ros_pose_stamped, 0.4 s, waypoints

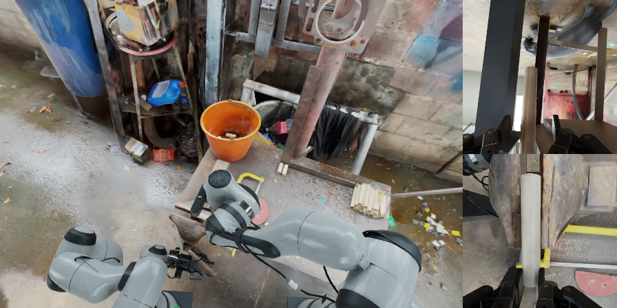R 302 78 217, 0 0 -100, 95 -30 0, 21. L 213 127 -213, -13 -97 -22, 99 -12 -8, 55. Camera -90 42 1262, 57 1 -82, 5 -100 2
right_pose: {position: {x: 0.3020, y: 0.0777, z: 0.2166}, orientation: {x: 0.806, y: 0.592, z: 0.002, w: 0.001}}
right_gripper: {position: 0.0213}
left_pose: {position: {x: 0.2132, y: 0.1271, z: -0.2129}, orientation: {x: 0.568, y: 0.538, z: -0.486, w: 0.389}}
left_gripper: {position: 0.0549}

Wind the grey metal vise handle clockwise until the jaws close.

right_pose: {position: {x: 0.2995, y: 0.0750, z: 0.2178}, orientation: {x: 0.805, y: 0.593, z: 0.002, w: 0.002}}
right_gripper: {position: 0.0000}
left_pose: {position: {x: 0.2148, y: 0.1229, z: -0.2133}, orientation: {x: 0.568, y: 0.538, z: -0.483, w: 0.394}}
left_gripper: {position: 0.0543}
